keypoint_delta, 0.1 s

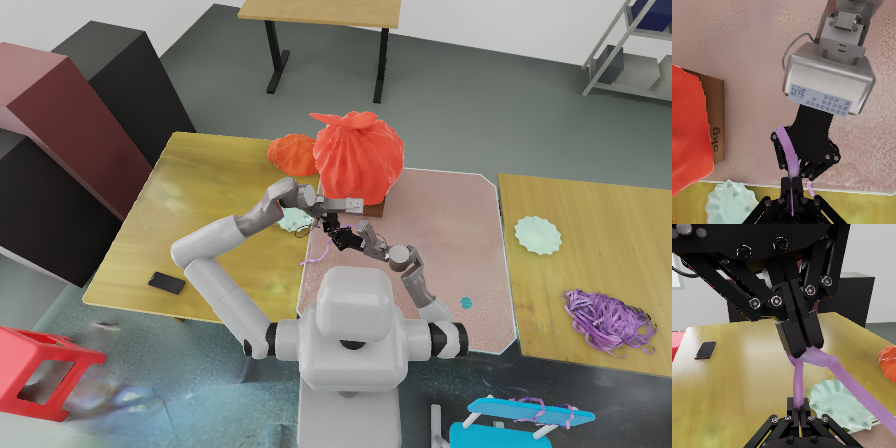R -46 1041 585, -90 11 43, 43 -1 90, 2. L -19 955 568, 39 91 15, -11 20 -97, 2. Camera 1307, -2 86 51, 100 2 0

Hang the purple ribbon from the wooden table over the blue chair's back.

R500500500502500504498500496 L455520515499500504498502495
